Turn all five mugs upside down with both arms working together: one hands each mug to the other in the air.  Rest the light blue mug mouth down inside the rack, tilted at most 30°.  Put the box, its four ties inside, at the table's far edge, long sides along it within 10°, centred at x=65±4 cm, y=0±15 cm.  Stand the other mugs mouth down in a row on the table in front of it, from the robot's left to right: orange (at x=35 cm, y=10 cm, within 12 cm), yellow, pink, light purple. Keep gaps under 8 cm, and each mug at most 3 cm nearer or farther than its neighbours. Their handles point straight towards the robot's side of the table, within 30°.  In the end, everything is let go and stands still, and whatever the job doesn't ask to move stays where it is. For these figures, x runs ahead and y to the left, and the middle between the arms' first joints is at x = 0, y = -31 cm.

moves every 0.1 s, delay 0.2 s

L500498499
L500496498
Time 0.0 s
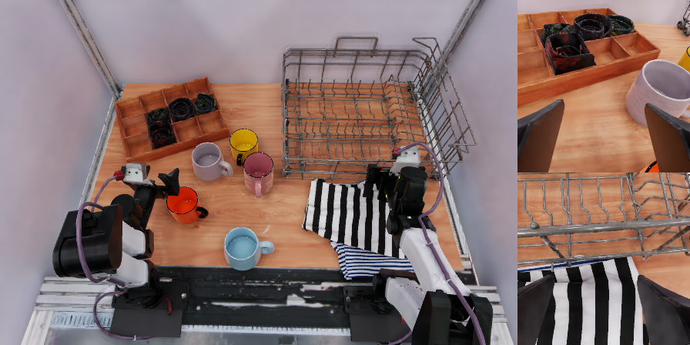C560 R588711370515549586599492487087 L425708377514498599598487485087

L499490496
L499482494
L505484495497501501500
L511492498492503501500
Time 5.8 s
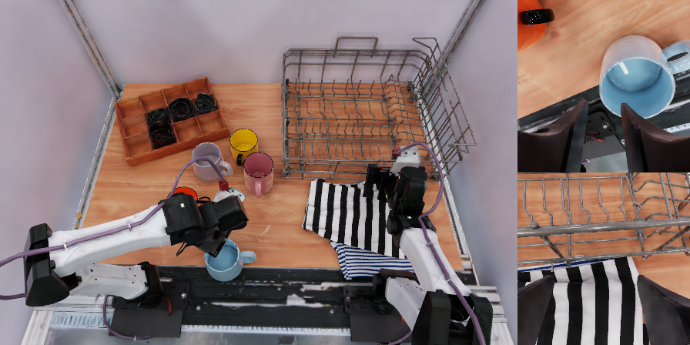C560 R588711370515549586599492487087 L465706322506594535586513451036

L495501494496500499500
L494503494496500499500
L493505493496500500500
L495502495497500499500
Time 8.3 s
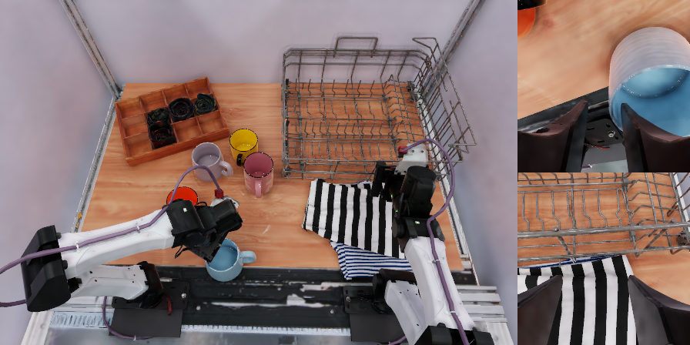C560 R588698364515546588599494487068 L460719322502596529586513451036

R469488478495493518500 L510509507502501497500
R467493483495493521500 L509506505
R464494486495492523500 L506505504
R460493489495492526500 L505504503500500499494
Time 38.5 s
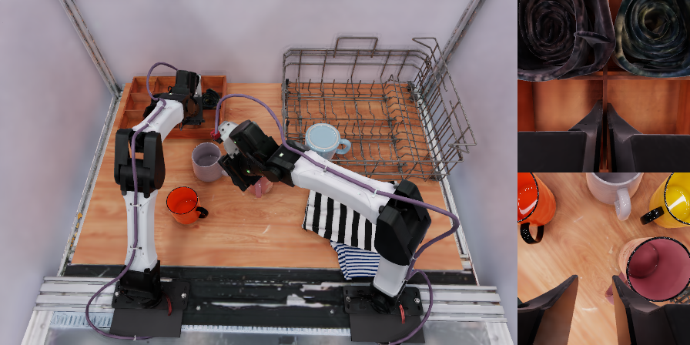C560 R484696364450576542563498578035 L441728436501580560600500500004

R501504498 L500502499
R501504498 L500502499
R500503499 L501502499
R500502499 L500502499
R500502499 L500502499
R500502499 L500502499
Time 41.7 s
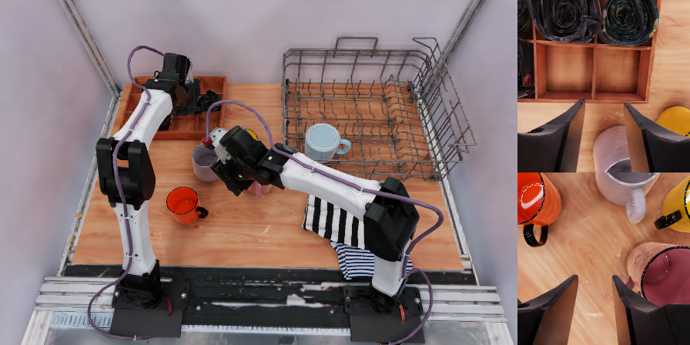C560 R476701363451578539560498580035 L444703426508578562599485505042

R456504504501504503500 L523449478508497482500
R455505504502504503500 L523447478508497482500
R466502504502504502500 L519456484507498485500
R473505505501504501500 L518455484508498485500
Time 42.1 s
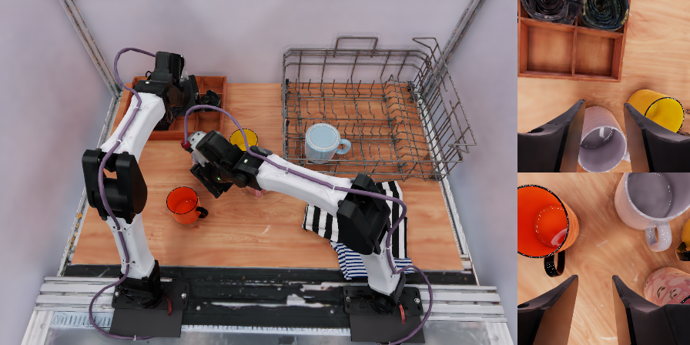C560 R462705362450577539560499580035 L448693418517574565595470510042

R478507508501505501500 L518456481508498484500
R476510510501505501500 L519454476508497483500
R483508508501504500500 L519445475510497482500
R489503505501503500500 L519440476512497481500
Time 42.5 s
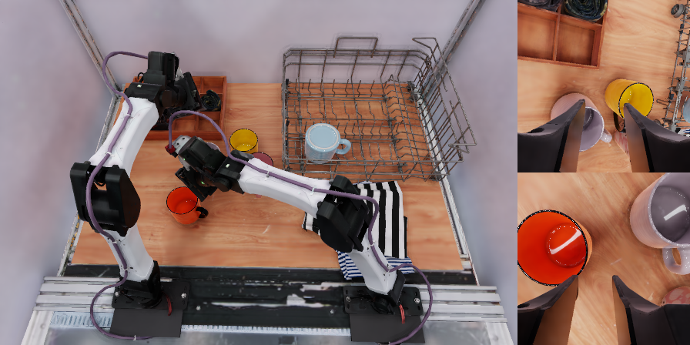C560 R454709363450577539560499580035 L452685411523571567590458514042

R496496504501503501500 L518440476512498480500
R497489505502503502500 L516444475511498480500
R496488506502503503500 L516447474510498480500
R496489506502503503500 L515448473510498481500
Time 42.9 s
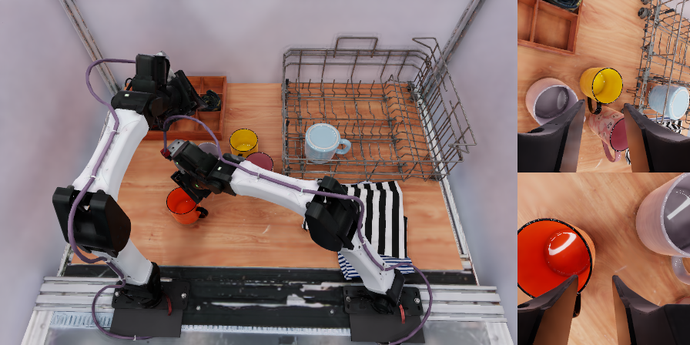C560 R453713363452579539561498580035 L455672402531561573581443515042

R497490505502503502500 L513459482509499486500
R498495503 L512458482509500486500
R500498502 L511458480509500485500
L511456474509500483500
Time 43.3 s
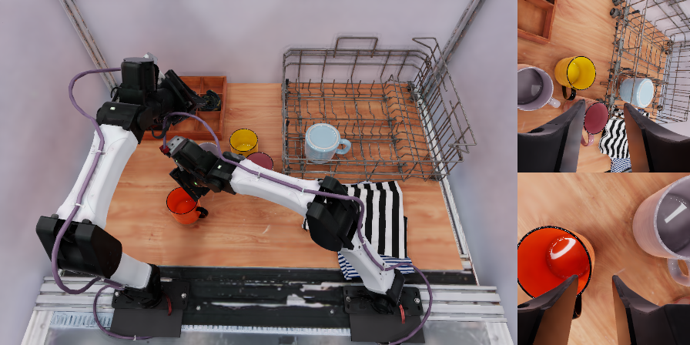C560 R452709364451577542563498578035 L457662394536553577571431515042

R501504499 L510450469511500481500
R500504498 L509447469512500481500
R500504498 L509451473511500483500
R500504499 L508460479509501486500
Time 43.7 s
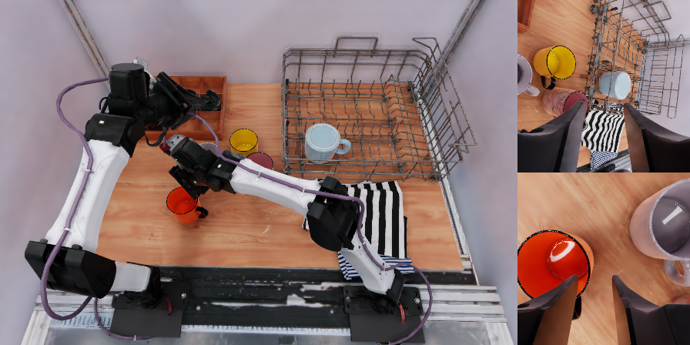C560 R451709364451576542563498577035 L459652384542542580557419513042

R500503499 L507468484508501488500
R501502500 L507475487507502490500
L506477488507502491500
L505476490508502493500
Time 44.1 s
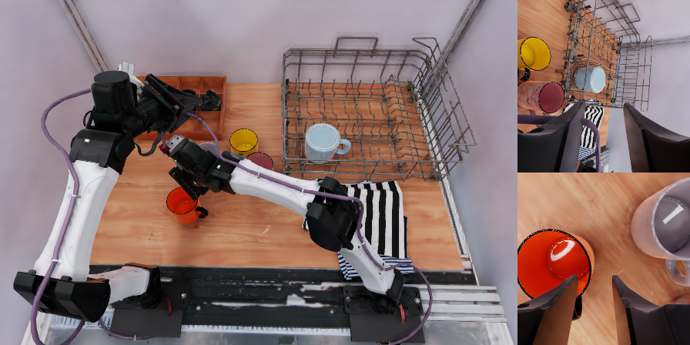C560 R451710364452577542563498578035 L460647379545536582548413512042

L505477491508502494500
L504478492508502495500
L504479493507502495500
L504480493507502495500
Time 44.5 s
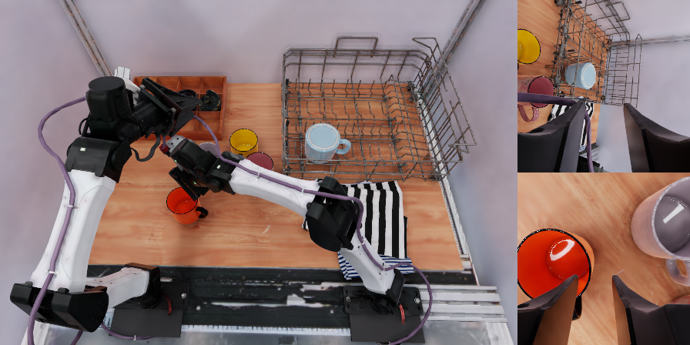C560 R451710364452577542563498578035 L460644376546532582543410511042

L504480494507502496500
L503482496507502497500
L503484497507502498500
L503486499507502499500
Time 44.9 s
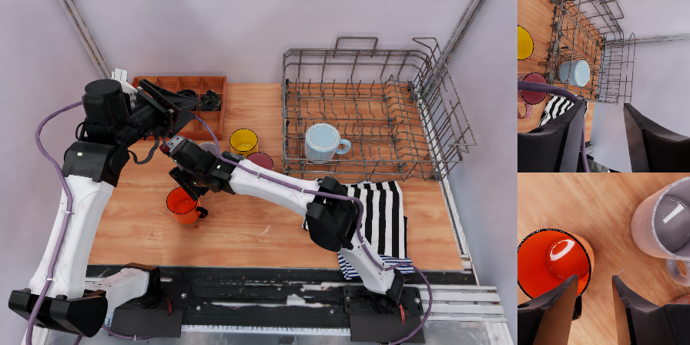C560 R451710364452577542563498578035 L461642374548530583540409510042

L503486499507501499500
L502486500507501499500
L502486500507501499500
L502487500507501500500
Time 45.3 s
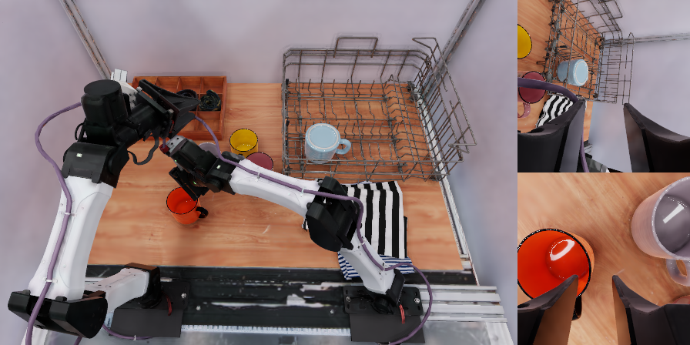C560 R451710364452577542563498578035 L461642374548530583539409510042

L502490500505501500500
L502495500503501500500
hold
hold
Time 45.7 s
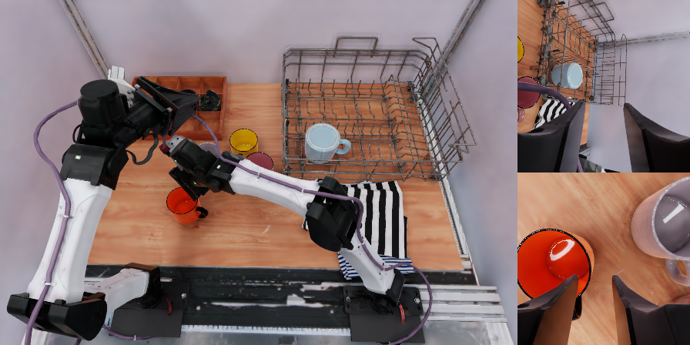C560 R451710364452577542563498578035 L461638374548524584538408505042

L500502500
L500503499
L500503500
L500503500
hold
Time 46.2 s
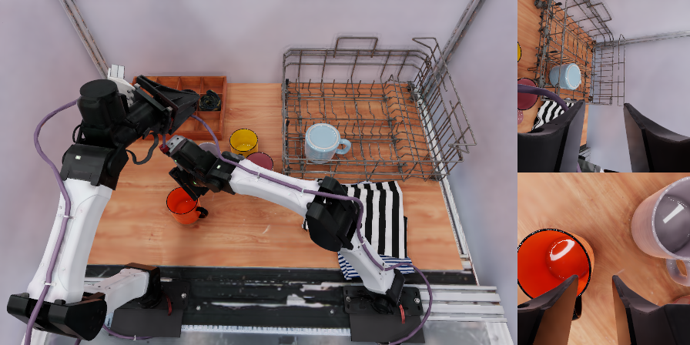C560 R451710364452577542563498578035 L462638374549524584538408504042

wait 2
R497503496
R494505493
R489516499
R484527504
R482534509
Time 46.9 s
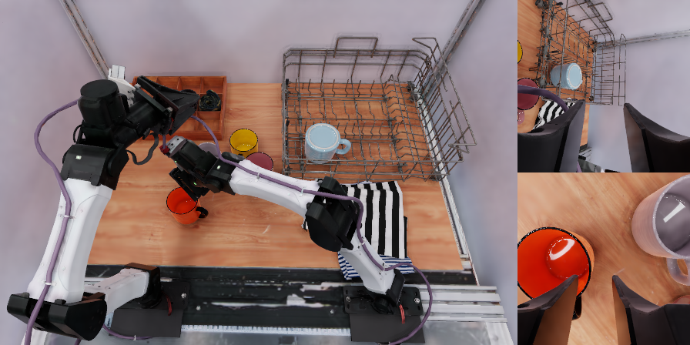C560 R451710363452577541563497578035 L461639374549524584539408504042

R482534512
R483521512501500503500
R483509512502500505500
R485502510502500505500
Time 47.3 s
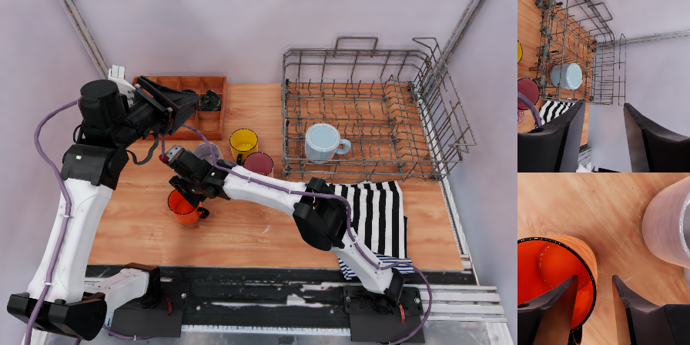C560 R449723364454580540563497578035 L461639374549524584539408504042

R488502507502500504500
R490500507502500503500
R491498506501500503500
R491497506501500503500
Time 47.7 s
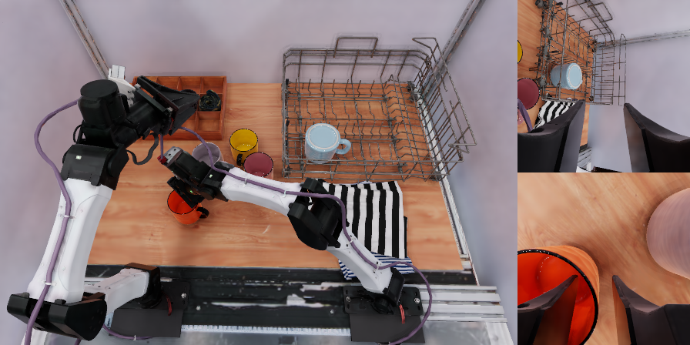C560 R447724365453579540563497578035 L461639374549524584539408504042

R492497506501500503500
R492497505501500503500
R494496504501500503494
R496496503501500502494
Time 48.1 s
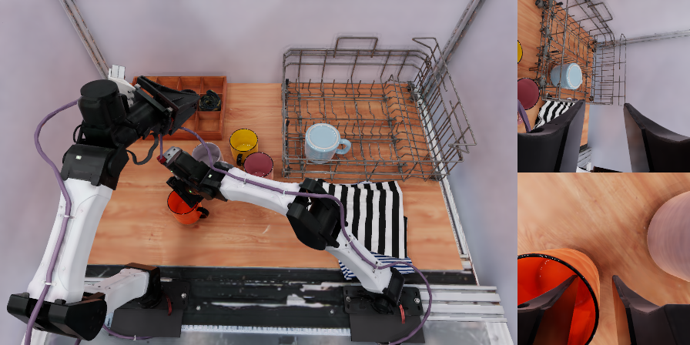C560 R446724365453578541563498578035 L461639374549524584539408504042

R498496503501500502484
R499496502501500501488
R499496502501500501474
R500496501501500501481
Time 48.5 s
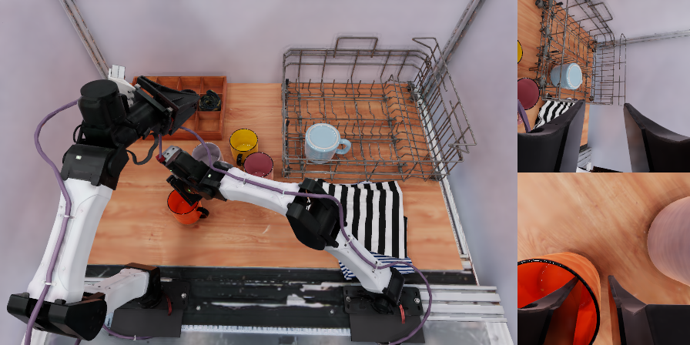C560 R445724366452577541563498578019 L461639374549524584539408504042

R500496501501500501490
R501495501500500501491
R502491499500500501491
R504487498500500501491
